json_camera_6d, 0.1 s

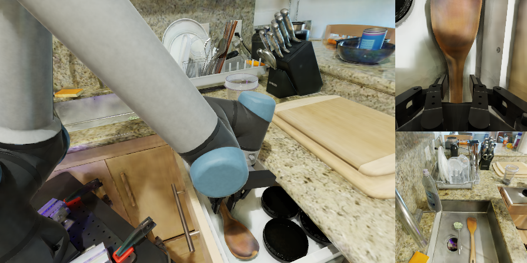R 68 197 518, -18 89 42, -93 -1 -38, 34. Camera 509, -6 -84 -54
{"arm": {"position": [0.068, 0.197, 0.518], "rotation": [0.330, 0.458, -0.825, -0.926, -0.012, -0.377], "gripper": 0.034}}

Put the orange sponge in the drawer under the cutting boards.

{"arm": {"position": [0.067, 0.190, 0.513], "rotation": [0.329, 0.458, -0.826, -0.926, -0.013, -0.377], "gripper": 0.034}}
